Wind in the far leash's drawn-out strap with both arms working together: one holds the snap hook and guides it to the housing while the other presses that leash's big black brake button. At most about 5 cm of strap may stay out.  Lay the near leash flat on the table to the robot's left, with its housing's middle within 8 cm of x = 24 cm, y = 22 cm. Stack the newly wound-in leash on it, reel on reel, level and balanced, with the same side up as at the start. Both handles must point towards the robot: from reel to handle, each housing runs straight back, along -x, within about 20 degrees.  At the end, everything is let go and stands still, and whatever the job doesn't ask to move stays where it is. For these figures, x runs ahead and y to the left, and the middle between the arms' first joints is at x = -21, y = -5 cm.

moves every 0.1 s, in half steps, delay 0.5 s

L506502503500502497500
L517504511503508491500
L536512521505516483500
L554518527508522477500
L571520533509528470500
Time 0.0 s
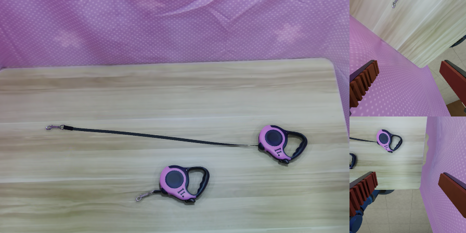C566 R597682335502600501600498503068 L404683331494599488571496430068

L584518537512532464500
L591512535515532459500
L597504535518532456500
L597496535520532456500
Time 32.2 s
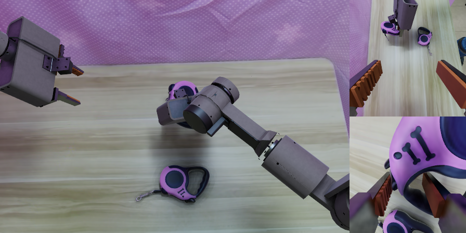C566 R499744358466591522591526532031 L452683346556583501501500400061

R490518485497498497490
R490520482
R487518479
R487518482499500499490
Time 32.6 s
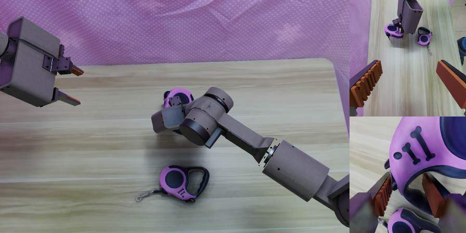C566 R496746354466591522591526532031 L452683346556583501501500400061

R493512490
R494516492
R494522492
R494526489
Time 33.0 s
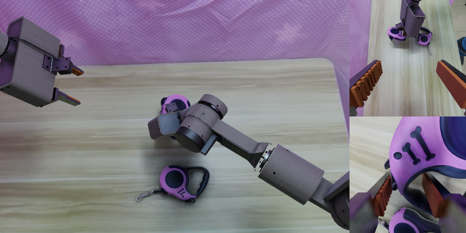C566 R494749350467592521591525532031 L452683346556583501501500400061

R494524489499500499490
R496524493
R496522496
R499516496
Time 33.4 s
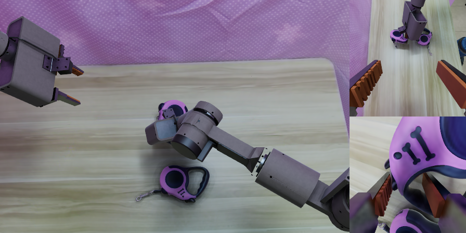C566 R492753348468592521592525531031 L452683346556583501501500400061

R501512499
R501508499
R501504499
R503502500500500500514
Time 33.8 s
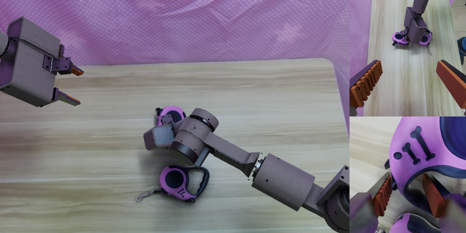C566 R491758347468593520592525531031 L452683346556583501501500400061

R501504501
R504508501500500500507
R506512500
R508502497
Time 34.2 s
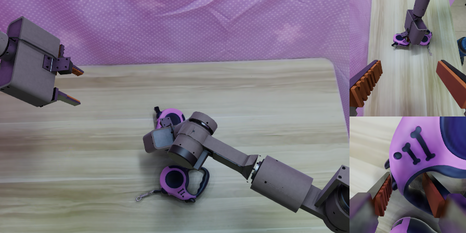C566 R491760346468593520592525531031 L452683346556583501501500400061

R510490496
R518460490500500500504
R525436485
R529432484501500499510
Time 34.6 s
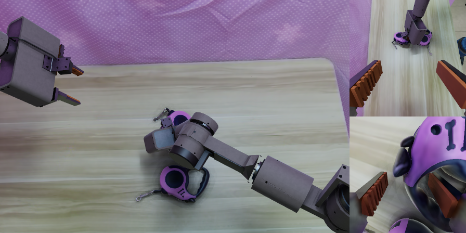C566 R492761346468593520592525531044 L452683346556583501501500400061

R529438481501500499509
R518466490
R506490500
hold
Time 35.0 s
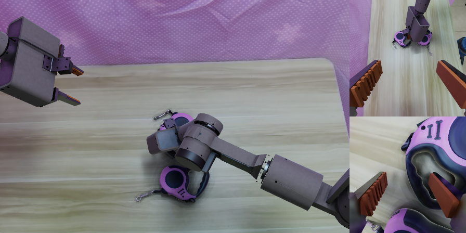C566 R493758345468593520592525532046 L452683346556583501501500400061

hold
R503500497496504499500
R514496491489518495500
R527490481481532490500
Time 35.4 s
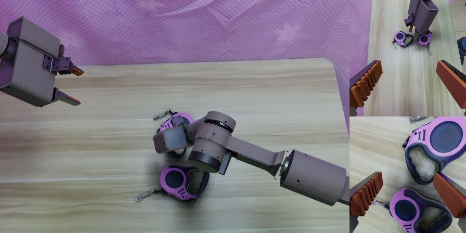C566 R498746341468593521592524532056 L452683346556583501501500400061

R533484471476542488500
R537478461471550484500
R537470453471552481500
R533466448474550481500
R529466450478544482500
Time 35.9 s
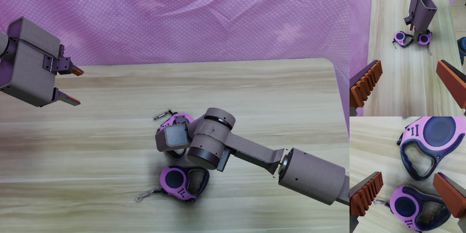C566 R501746340473595518595523521056 L452683346556583501501500400061

R520470459483534486500
R511482474490520493500
R504492490497506497500
hold
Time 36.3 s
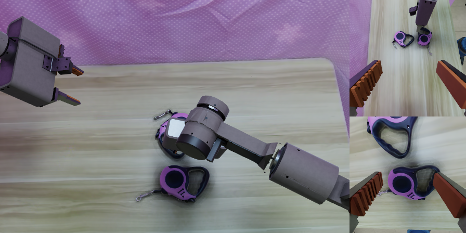C566 R509741332489599505597511479056 L452683346556583501501500400061

hold
hold
hold
R504512499494500503496
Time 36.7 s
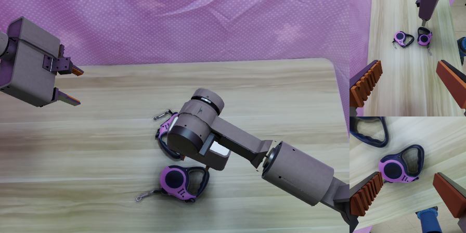C566 R513736325497600496591501458056 L452683346556583501501500400061

R510522496490502504500
R511526494487504504500
R508522497489502506500
R508522497489502506492
R511524497489502506492
R513526496489502506500
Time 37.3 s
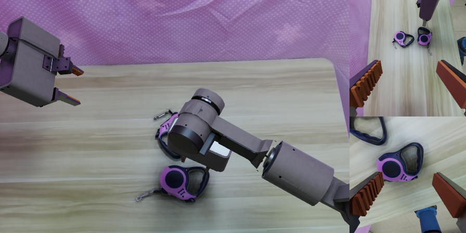C566 R513737324497600493591500459054 L452683346556583501501500400061

R511526497486502506500
R510526496486502506500
R508522494490504504500
R508522494490502504493
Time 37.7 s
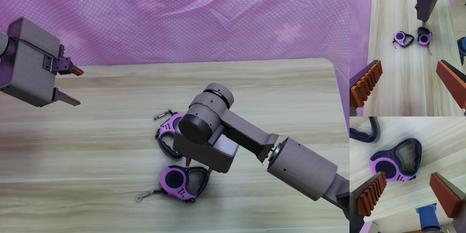C566 R515742323493599485590500457048 L452683346556583501501500400061

R510526496489502506493
R510526496489502506500
R508526494489502506500
R507524496490502504500
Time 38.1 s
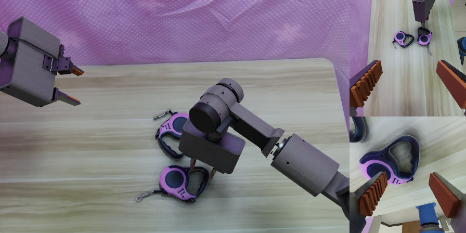C566 R518747322488596476590500456046 L452683346556583501501500400061

R503524494494502503500
R500526494496502501500
R500528494
R501522496
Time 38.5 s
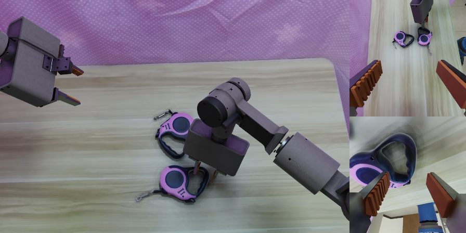C566 R519752321484594469589501455040 L452683346556583501501500400061

R500522494
R499526496
R497528494
R497520494
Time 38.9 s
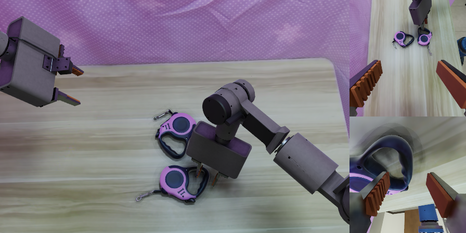C566 R520757320481592465588500453040 L452683346556583501501500400061

R500508497499500501460
R500502500499500501460
R500500500500500500485
R500500500500500500484
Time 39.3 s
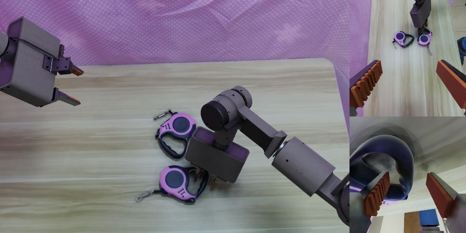C566 R520763319481592465588500453040 L452683346556583501501500400061

R500500500500500500484
R499480501
R496460501
R489444503501500501490
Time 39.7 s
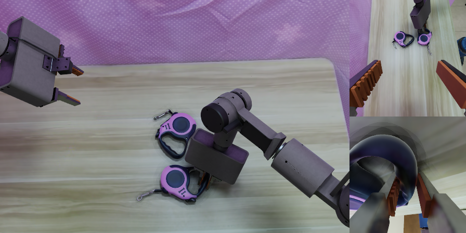C566 R520764319481591464589501454017 L452683346556583501501500400061

R485434505503500503490
R486440506504500504490
R487450504
R494474503
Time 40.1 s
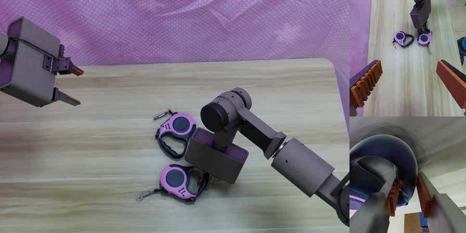C566 R519762319481592465588500453017 L452683346556583501501500400061

R497494500
hold
hold
hold
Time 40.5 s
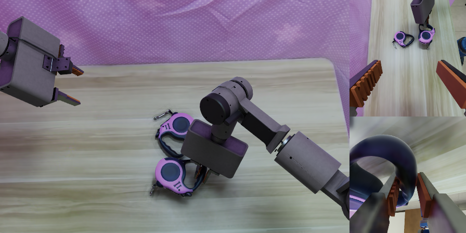C566 R517750320479592466588503453017 L452683346556583501501500400061

R490500502500510500490
R482500505500520500490
R476500505500524503490
R475500506500528503490
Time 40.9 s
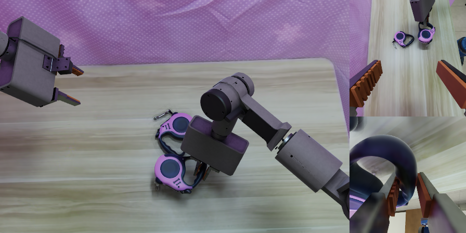C566 R516747320479592467588503453017 L452683346556583501501500400061

R480500506500522500490
R480500506500522500490
R473502505499528501490
R479502505499522501490
R480500506500522500490
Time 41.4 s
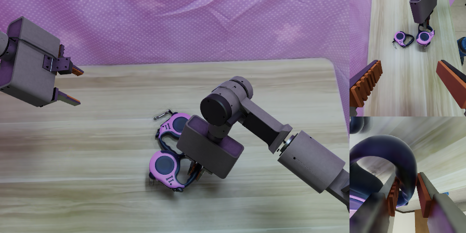C566 R512747320474592470580504440017 L452683346556583501501500400061

R475500506500528500490
R479500505501522501490
R480500506501522501490
R476502508499528501490
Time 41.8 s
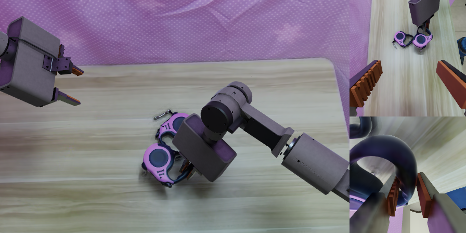C566 R507748321469591474569503428017 L452683346556583501501500400061

R479502505499522501490
R479500505500522500490
R475500506500528500490
R479500505501522501490
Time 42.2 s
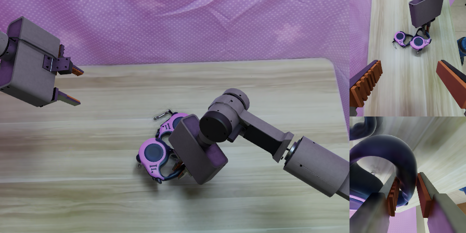C566 R502748322464591480555503417017 L452683346556583501501500400061

R479502505501522501490
R476502508499528501490
R479500505499522501490
R479500505500522500490
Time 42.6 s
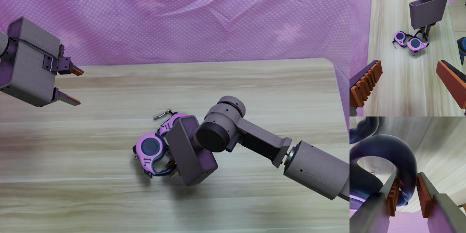C566 R497748323460591488535503406017 L452683346556583501501500400061

R475502503500528500490
R477500503501522501490
R479500505501520501490
R475502506500526500490
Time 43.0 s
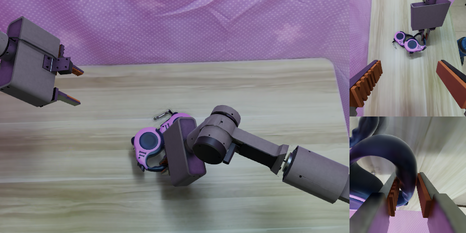C566 R492748325458590495517502401017 L452683346556583501501500400061

R477502503500522500490
R476500502500522500490
R473500505499526501490
R477500503500520500490
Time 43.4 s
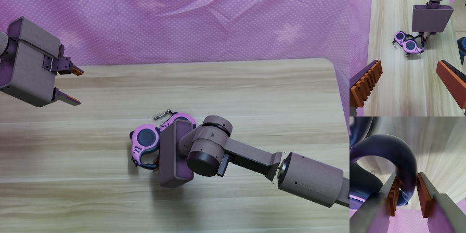C566 R488748326457590503498502400017 L452683346556583501501500400061

R477502500500522500490
R473502499500528500490
R480502498500520500490
R487506488500506500490
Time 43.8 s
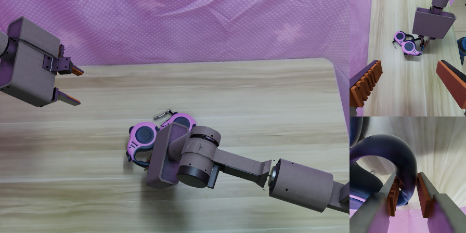C566 R483748327458590510479501402017 L452683346556583501501500400061

R493512479499502499490
R494512475
R494512475499500499490
R494514475497502497490
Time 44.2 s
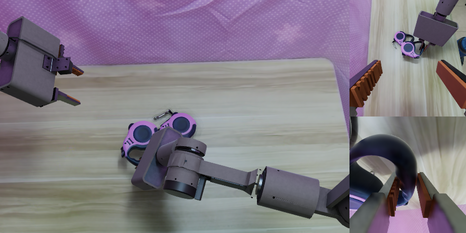C566 R478749327460590517461501408017 L452683346556583501501500400061

R497510480
R497514483
R498520484
R495522482
